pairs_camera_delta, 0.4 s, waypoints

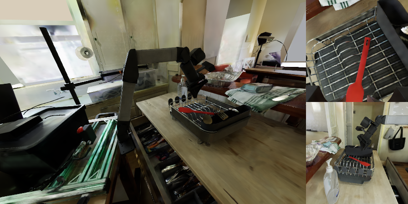R 241 -44 584, 61 67 42, -5 56 -83, 40. Camera 452, -11 -90 -43

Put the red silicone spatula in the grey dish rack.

position x=+0 y=-16 z=-9 rotation rx=+0.6 ry=+1.5 rz=-2.1 grip=+1
